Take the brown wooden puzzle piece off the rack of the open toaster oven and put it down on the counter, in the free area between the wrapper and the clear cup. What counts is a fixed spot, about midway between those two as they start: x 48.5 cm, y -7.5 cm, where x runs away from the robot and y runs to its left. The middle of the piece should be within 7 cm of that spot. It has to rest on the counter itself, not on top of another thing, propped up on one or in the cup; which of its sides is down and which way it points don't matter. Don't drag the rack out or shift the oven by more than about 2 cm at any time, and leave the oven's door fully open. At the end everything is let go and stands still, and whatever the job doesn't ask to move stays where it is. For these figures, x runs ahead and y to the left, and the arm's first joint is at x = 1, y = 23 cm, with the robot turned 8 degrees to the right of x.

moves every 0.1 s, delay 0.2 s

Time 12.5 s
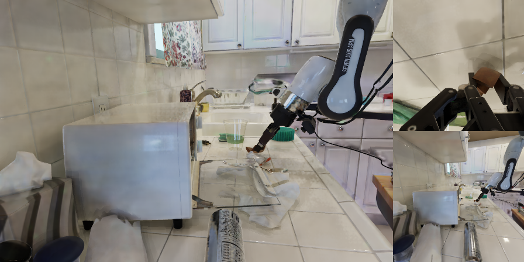C512 R551563453451584524455499411030e625424402

R501502500
R501502499
R501502499
R501502499
R501502499
R501502499
R501502499
R501502499
R501502499
R501502499500500499522
R501502499500500499522
R502502499500500499522
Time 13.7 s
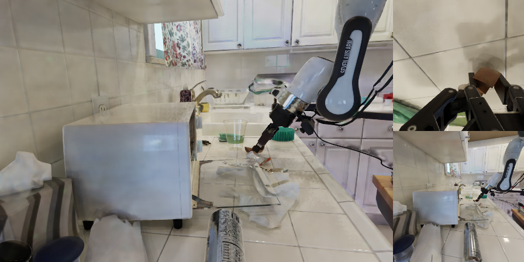C512 R550564454450583524456500410030e624425403

R501499500500500500515
R500490501501500500505
R501484502
R504470500501501501500
R508456497502502502500
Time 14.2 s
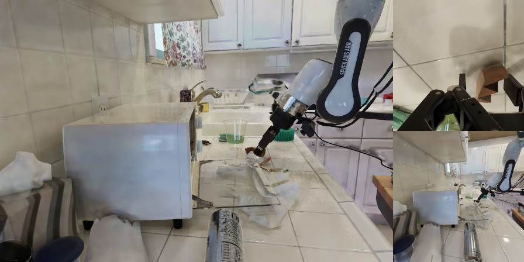C512 R551566453451584523455499410052e624425403

R517439493503507504500
R526427488504512506500
R526433484504513506500
R523442481504512506500
R517461482502508504500
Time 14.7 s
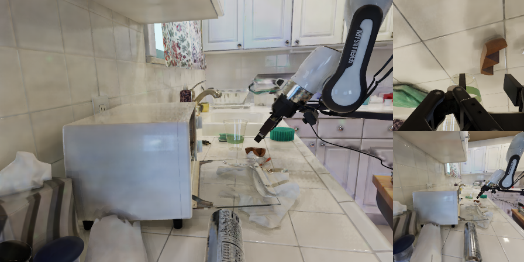C512 R553552455448581529451500413052e629419396

R512475486501506503500
R507485490500504502500
R504490493499503502500
R503491495499503502500
R502491495499502502500
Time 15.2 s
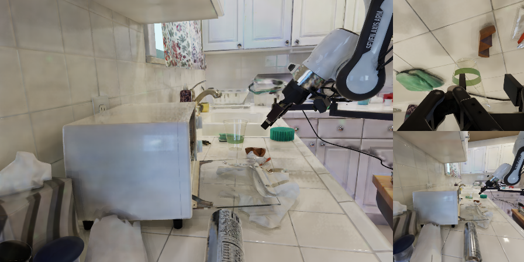C512 R557542452449578535445501416052e632412383

R502492496
R502493496
R502495497
R501498498
hold
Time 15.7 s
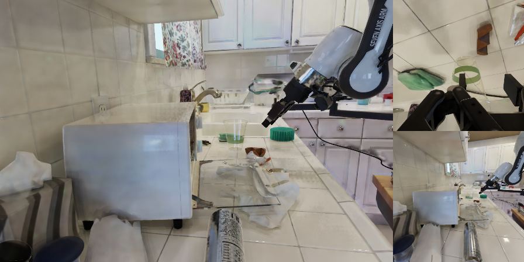C512 R558540451448578535443500418052e633411382

hold
R498501501
R498501501
R498501501
R499501502
R499501502
R499501502
R499501502
R499501502
R499501502
R499501501
R499502501
R499502501
R499502500
hold
